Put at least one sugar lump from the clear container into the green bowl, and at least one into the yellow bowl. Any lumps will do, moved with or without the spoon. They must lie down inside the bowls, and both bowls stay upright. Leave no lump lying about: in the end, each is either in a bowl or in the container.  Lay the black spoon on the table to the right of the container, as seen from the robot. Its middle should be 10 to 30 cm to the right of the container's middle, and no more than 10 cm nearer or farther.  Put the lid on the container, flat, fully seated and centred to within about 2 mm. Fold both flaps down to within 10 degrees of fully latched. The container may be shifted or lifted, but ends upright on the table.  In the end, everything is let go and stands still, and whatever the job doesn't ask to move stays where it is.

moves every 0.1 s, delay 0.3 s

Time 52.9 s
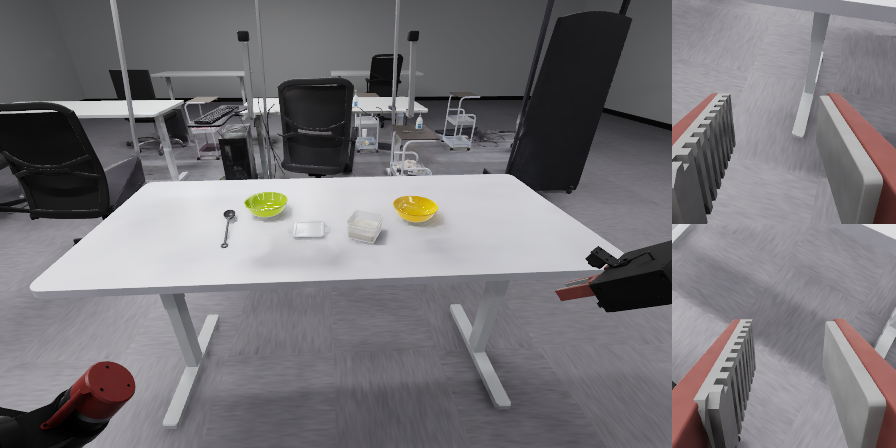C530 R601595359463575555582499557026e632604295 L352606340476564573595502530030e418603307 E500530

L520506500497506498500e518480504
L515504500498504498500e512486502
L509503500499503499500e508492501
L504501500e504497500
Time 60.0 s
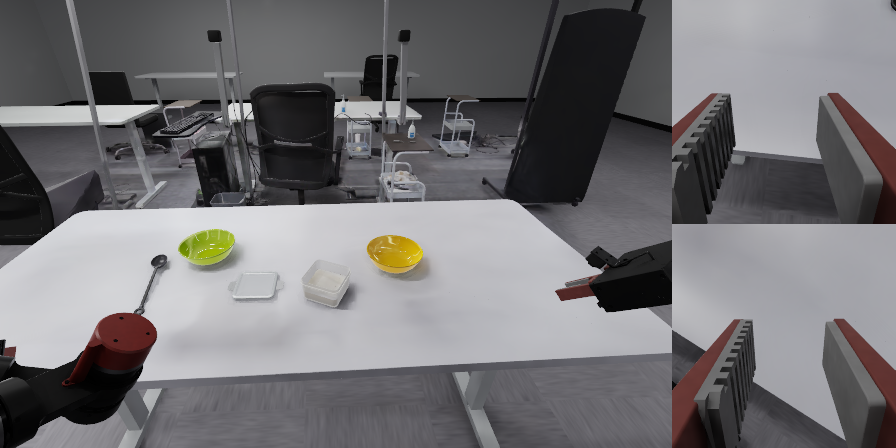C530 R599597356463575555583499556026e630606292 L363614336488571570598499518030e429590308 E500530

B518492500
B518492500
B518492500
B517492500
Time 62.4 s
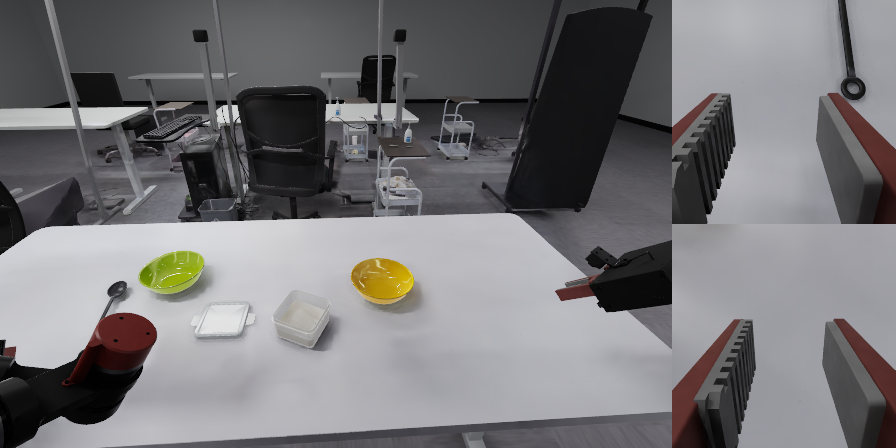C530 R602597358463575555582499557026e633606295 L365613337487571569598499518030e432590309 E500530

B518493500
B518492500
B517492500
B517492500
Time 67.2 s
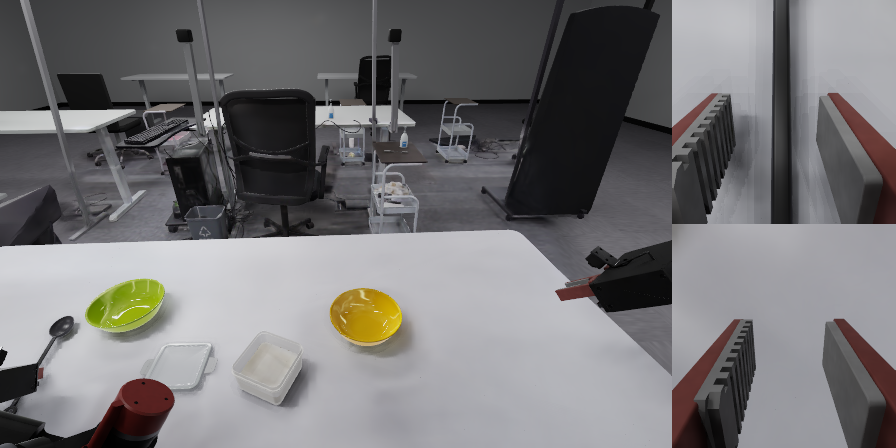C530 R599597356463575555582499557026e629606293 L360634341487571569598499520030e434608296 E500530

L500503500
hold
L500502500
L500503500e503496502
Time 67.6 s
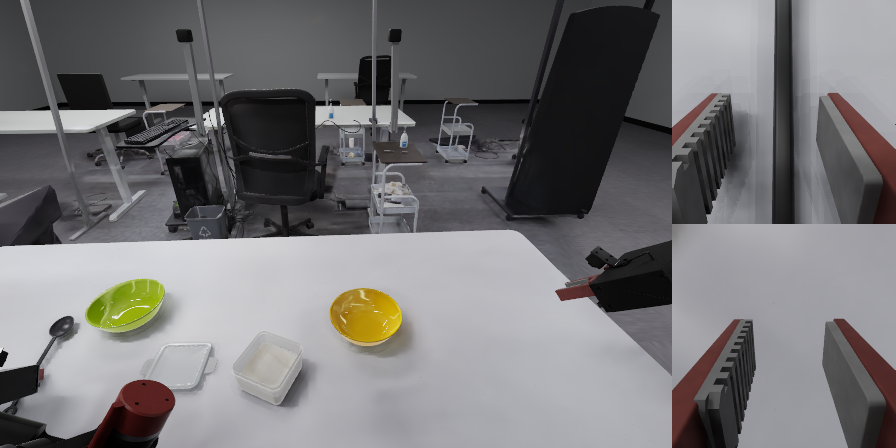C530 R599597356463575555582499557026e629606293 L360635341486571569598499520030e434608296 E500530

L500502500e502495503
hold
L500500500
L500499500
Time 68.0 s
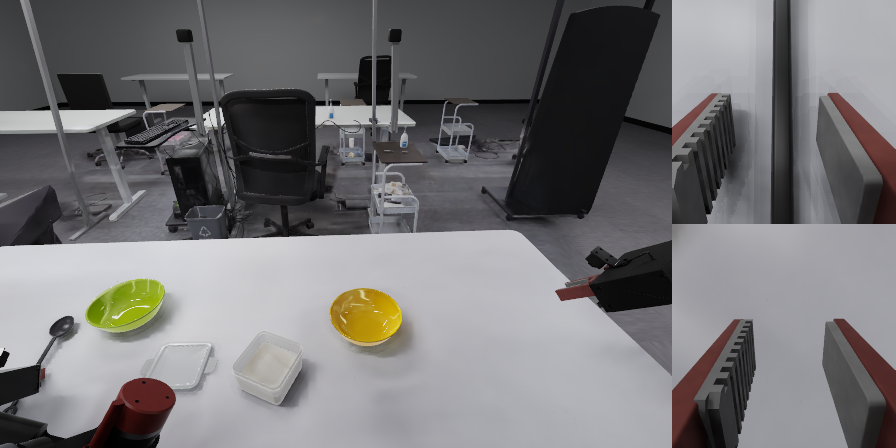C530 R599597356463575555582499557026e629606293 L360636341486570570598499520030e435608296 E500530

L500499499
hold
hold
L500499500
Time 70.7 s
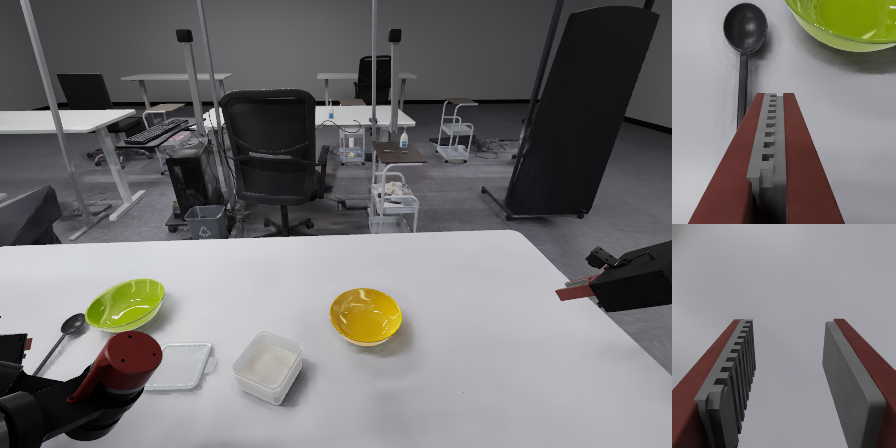C530 R599597356463575555582499557026e629606293 L369614341497571570600499505004e428596306 E500530

L495510507
L495510507
L495510507
L495509506
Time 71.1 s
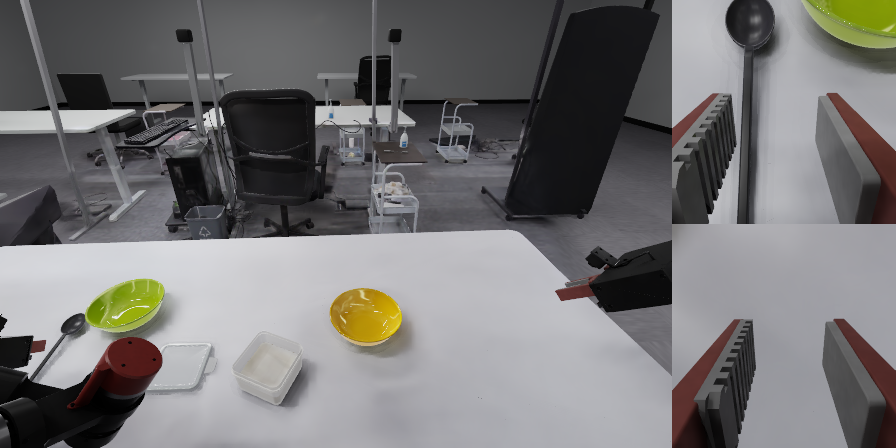C530 R599597356463575555582499557026e629606293 L367619344497571570600499505029e428598305 E500530

L496508505
L497507505
L497506505
L497505503
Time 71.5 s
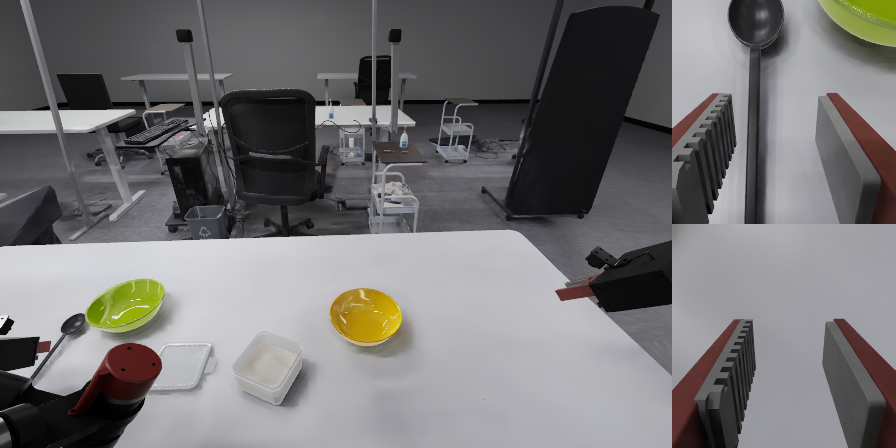C530 R599597356463575555582499557026e629606293 L365623347497571570600499505029e428600304 E500530

L497505503
L498505503
L498504503
L498504503
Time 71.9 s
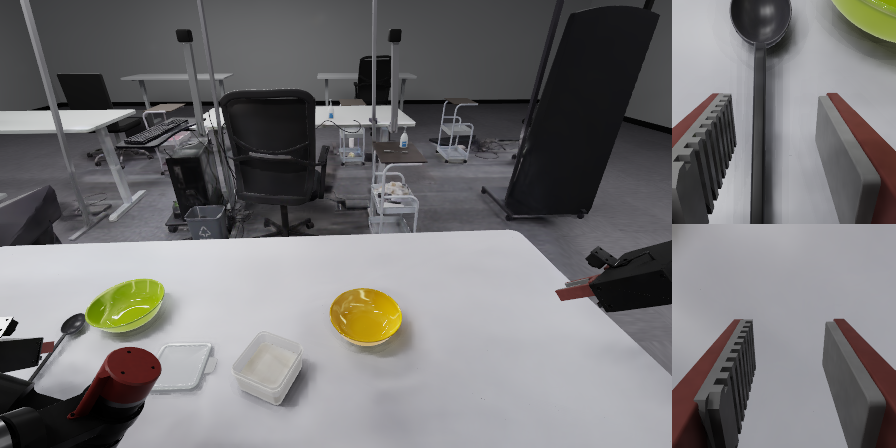C530 R599597356463575555582499557026e629606293 L364625349497571570600499505029e428601303 E500530

L498504503
L498503502
L498503502
L498503502
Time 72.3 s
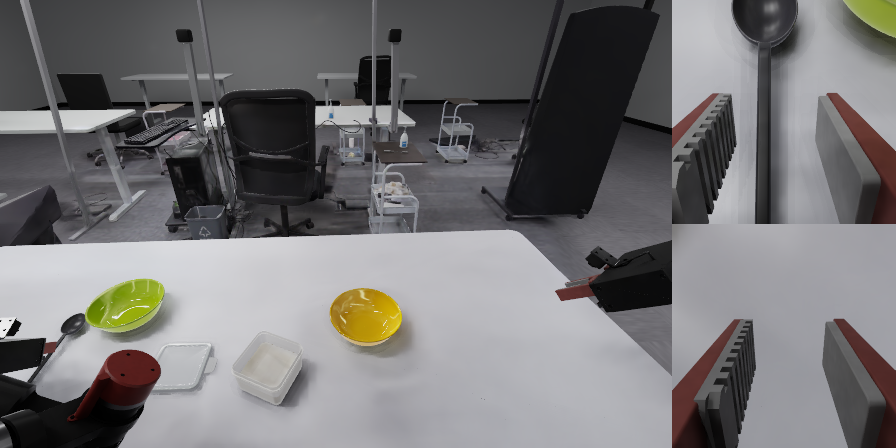C530 R599597356463575555582499557026e629606293 L363627350497571570600499505029e428602303 E500530

L499503501
L499502502
L498502502
L498503501
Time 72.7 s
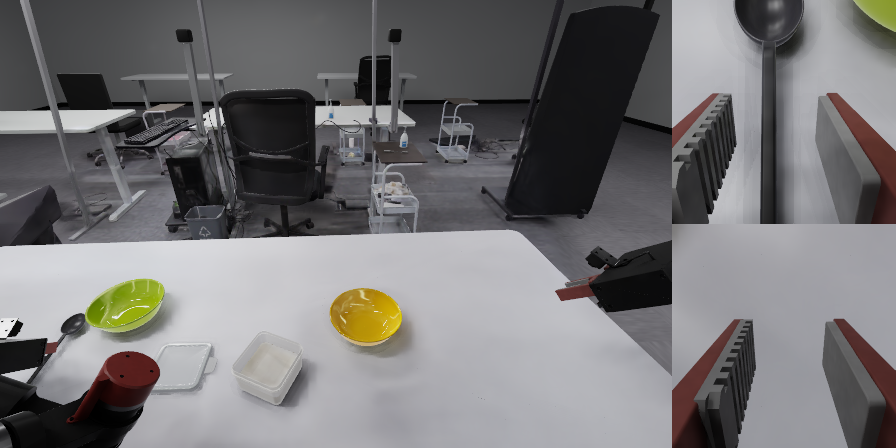C530 R599597356463575555582499557026e629606293 L362628351497571570600499505029e428603303 E500530

L499503502
L499502502
L499502501
L499503502
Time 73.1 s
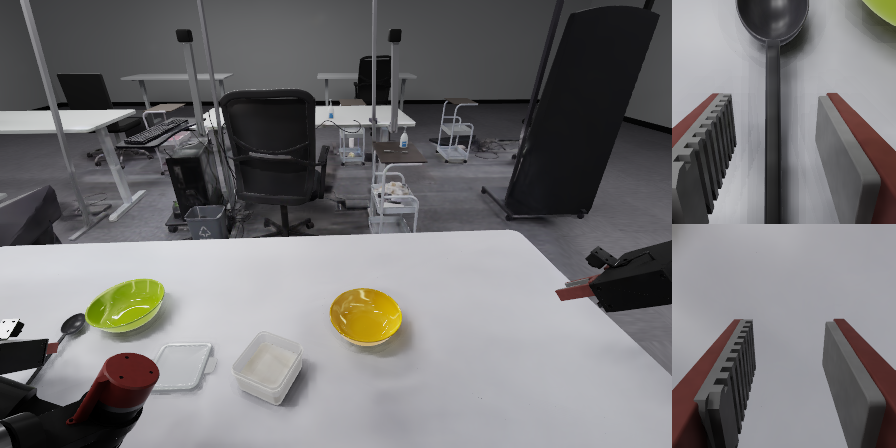C530 R599597356463575555582499557026e629606293 L361629352497571570600499505029e427603302 E500530

L499503502
hold
hold
hold
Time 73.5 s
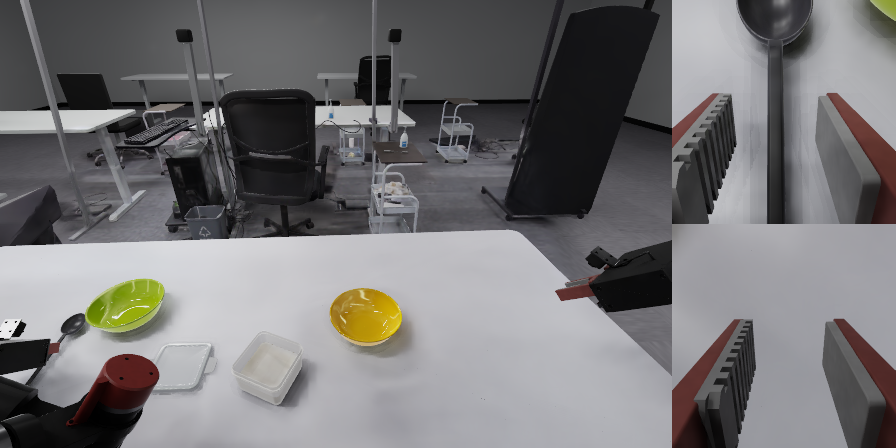C530 R599597356463575555582499557026e629606293 L361631352497571570600499505029e427603302 E500530

hold
L499501500
L499503500
L500504500
L500503500
L500503500
L500504500
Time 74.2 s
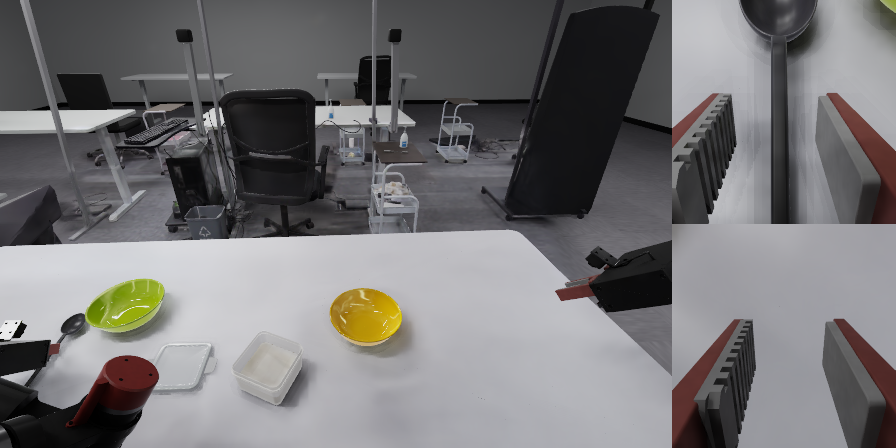C530 R599597356463575555582499557026e629606293 L361631352497571570600499505029e427604302 E500530

L500504500
L500503500
L500503500
L500503500
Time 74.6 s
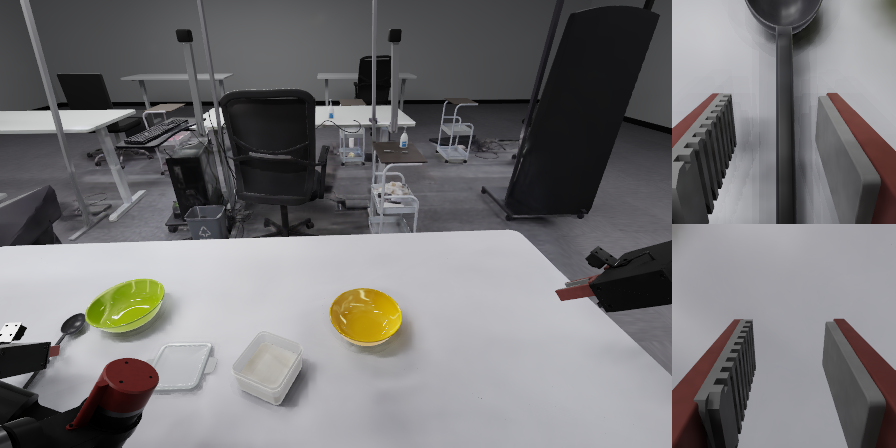C530 R599597356463575555582499557026e629606293 L360633352496571570600499506029e427605301 E500530

L500502500
L500503500
L500503500
L500502500
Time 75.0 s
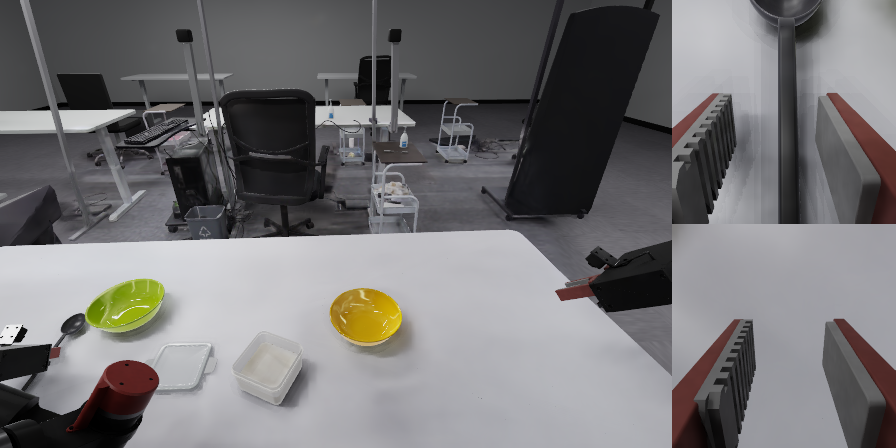C530 R599597356463575555582499557026e629606293 L360634352496571570600499506029e427605301 E500530

L500503500
L500503500
hold
L500502500
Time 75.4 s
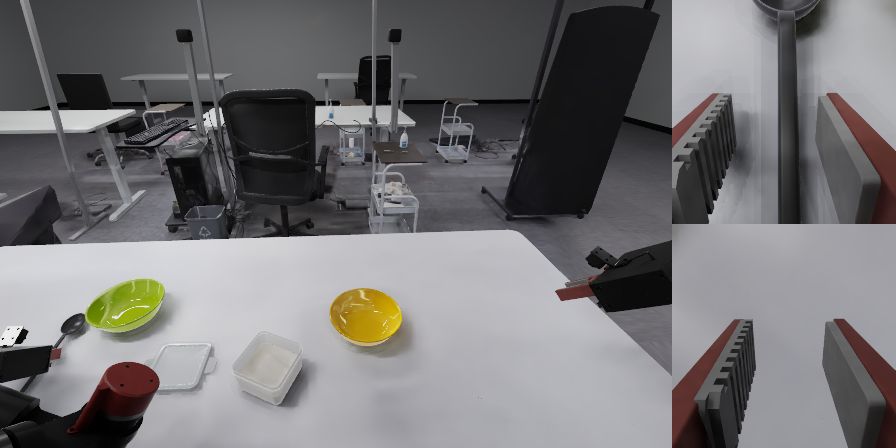C530 R599597356463575555582499557026e629606293 L360635352496571570600499506029e428606300 E500530

L500504500
L500503500
L500503500
L500500500
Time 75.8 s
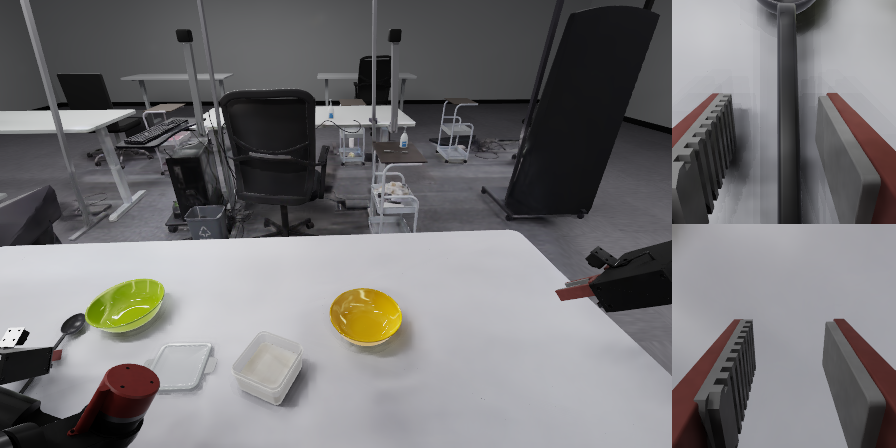C530 R599597356463575555582499557026e629606293 L360636352496571570600499506029e428606300 E500530

L500500500
hold
L500500499
L500499499
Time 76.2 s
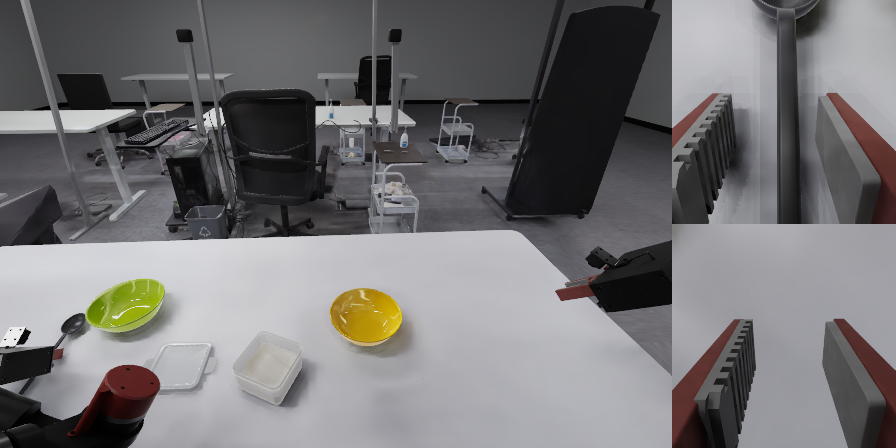C530 R599597356463575555582499557026e629606293 L360636353496570571600499506029e428606300 E500530

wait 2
L500499500
L500499500500499500470
L500500500500499500470
L500500500500500500480
L500499500500500500492
L500500500500500500494
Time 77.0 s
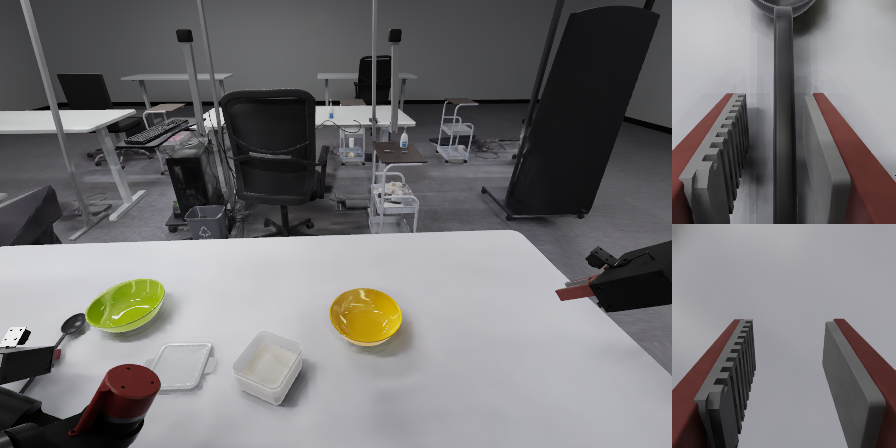C530 R599597356463575555582499557026e629606293 L360636353497571571600499506014e428606300 E500530

L500500500500500500494
L500499500500500500494
L500486500
L500472500
L500462500
L500456500
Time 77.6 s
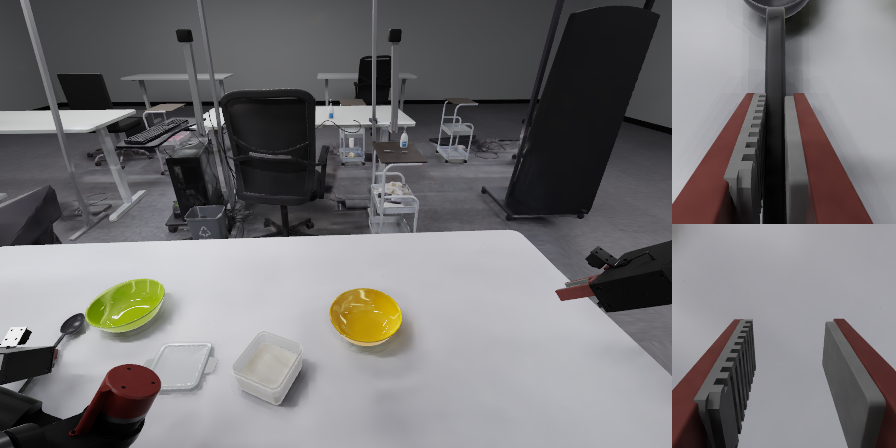C530 R599597356463575555582499557026e629606293 L361635353497571570600499505006e428605301 E500530

L517458499501508500494
L533463497501516500494
L521480498500510500494
L504495500e496503500
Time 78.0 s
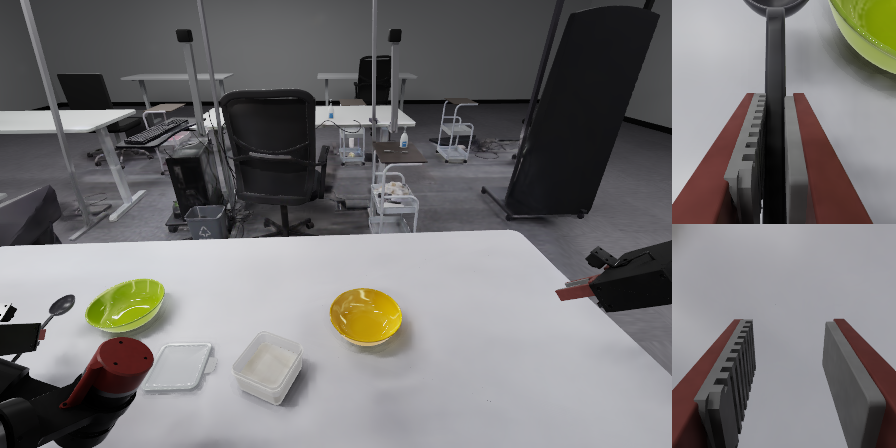C530 R599597356463575555582499557026e629606293 L362619352499571570600499503006e425598306 E500530

Le497506498
hold
hold
hold
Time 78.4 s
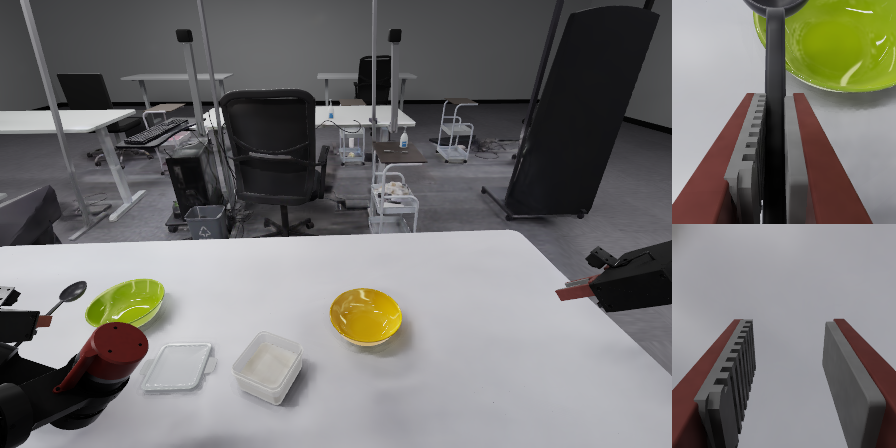C530 R599597356463575555582499557026e629606293 L369612352507571570600499492006e423594309 E500530

L500498502e500501500
L500492508502501502494e499501500
L500483517505503505494e498501500
L502474526507505507494e496502500
L507466533509507508494e495502501
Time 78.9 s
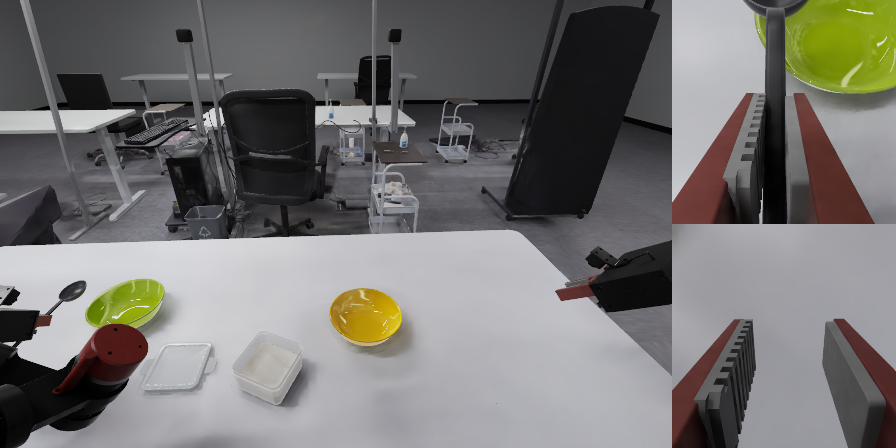C530 R599597356463575555582499557026e629606293 L369611352506571570600500491007e422594309 E500530

L513460538510509509494e494501501
L523454541512511510494e493502501
L535450543513513511494e493502501
L548449542512516510494e492501502
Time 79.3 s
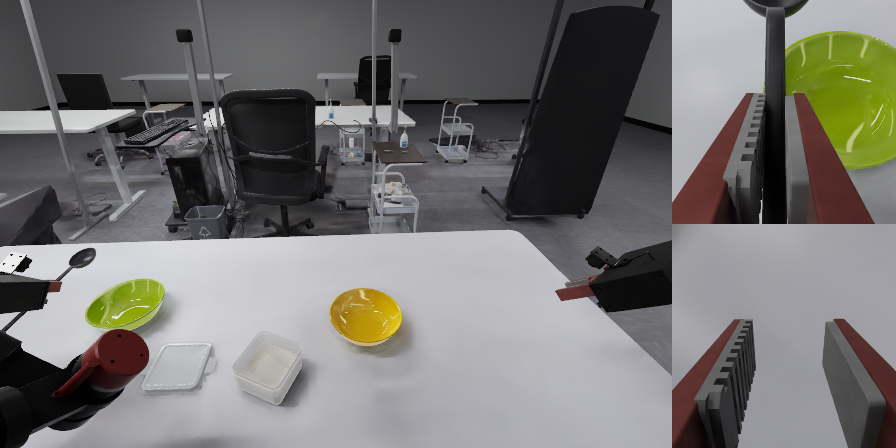C530 R599597356463575555582499557026e629606293 L371598365506563578598512483007e420595309 E500530

L562450539512519509494e491500502
L575456533511520508494e492501502
L588465525509522507494e492502501
L599475515506524506494e492501502
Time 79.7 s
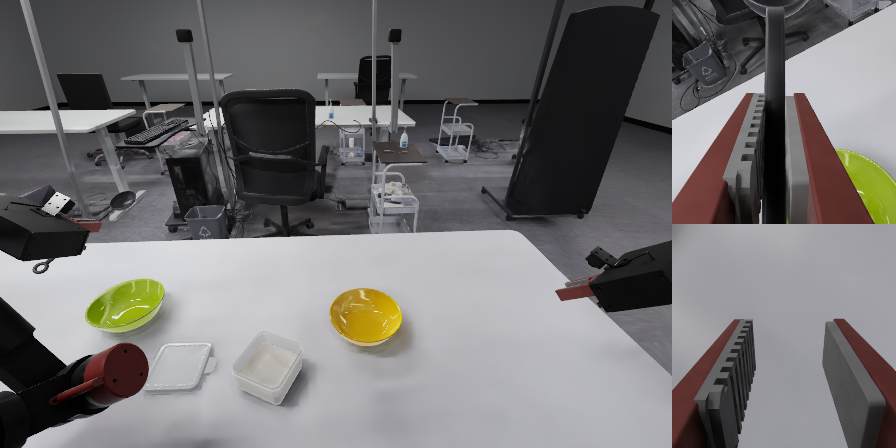C530 R599597356463575555582499557026e629606293 L388576383515548586589530467007e417595310 E500530

L606487504503525505494e493500502
L610500491500526504494e494501501
L609514479497525504494e495502501
L605527469494524504494e495502501
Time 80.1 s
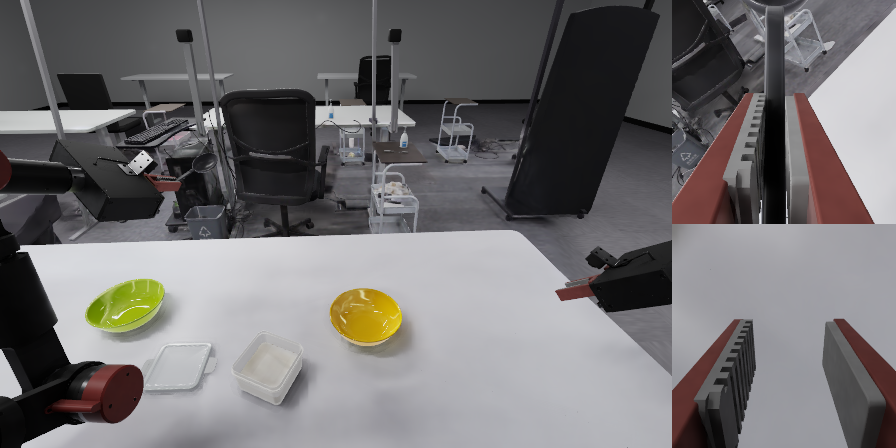C530 R599597356463575555582499557026e629606293 L428562392541540582571543444007e414596310 E500530

L596538460490523504494e495501501
L586545452488522503494e496501501
L574551446486519504494e497502500
L561554444485517505494e498502500
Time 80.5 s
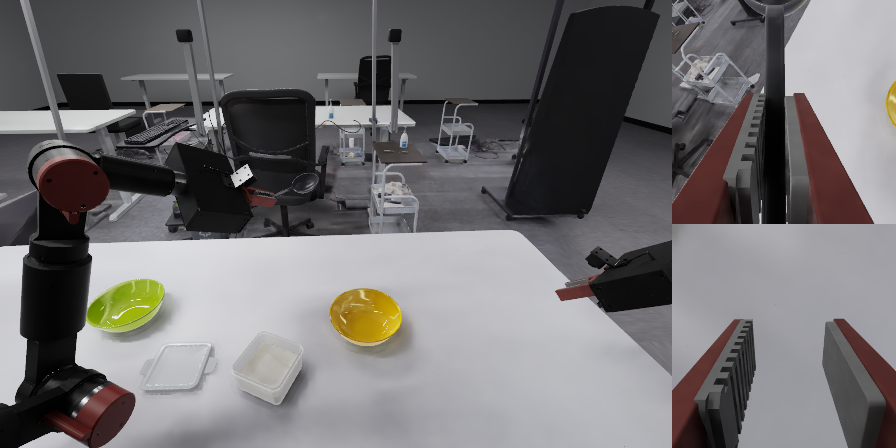C530 R599597356463575555582499557026e629606293 L474569382565548559543542420007e412596311 E500530

L549553445485514505494e498502500
L538550447484511504494e498502500
L529547451486510505494e498502500
L520540459488507505494e499501500
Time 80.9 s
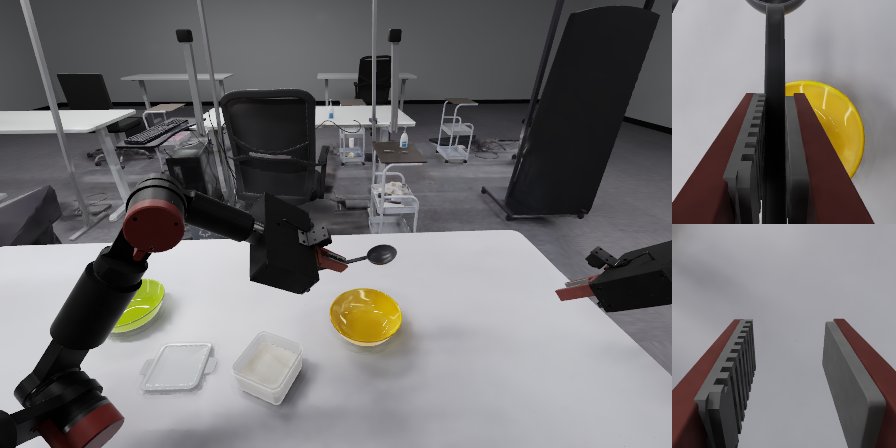C530 R599597356463575555582499557026e629606293 L504591359574561528516525404007e411597311 E500530

L513532466489505504494e499502500
L508522476492503502494e499502499
L504513486496502501494e499501500
L501505495e500500500
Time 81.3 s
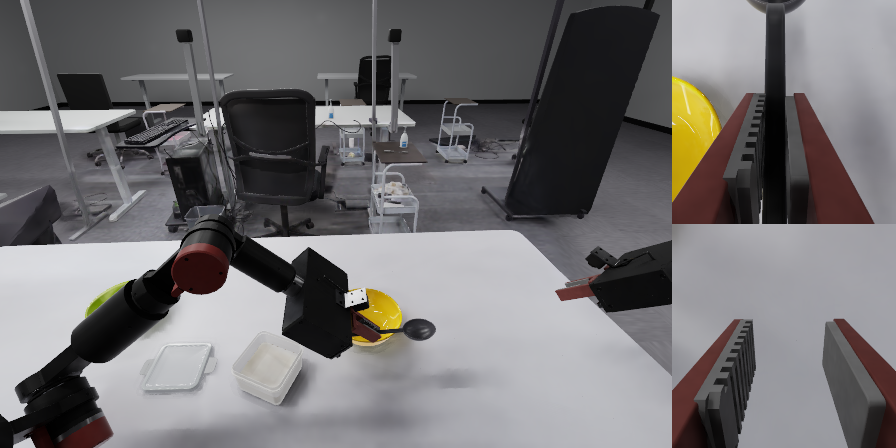C530 R599597356463575555582499557026e629606293 L515609339572570506502506400007e410597311 E500530

L500501499
L500501499
hold
hold
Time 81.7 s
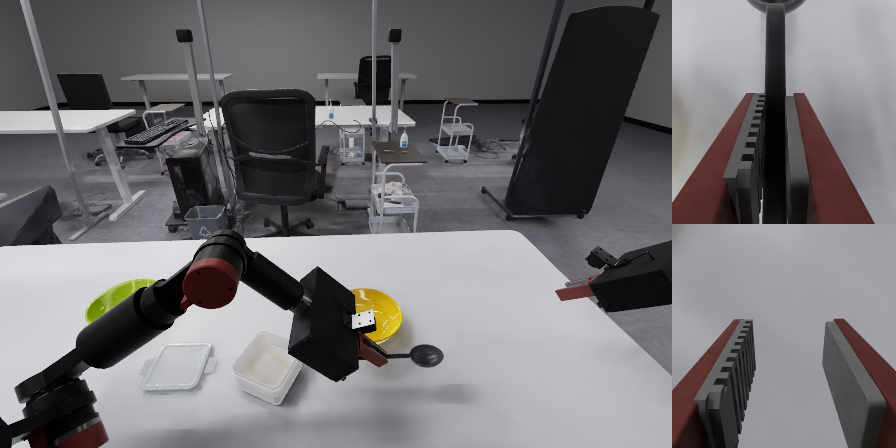C530 R599597356463575555582499557026e629606293 L517614334570571500500500400007e410599310 E500530

L501521501e498510495
L501559501e492531483
L499566499e491534480
L498535497e496518489
L499507498
L500500500
hold
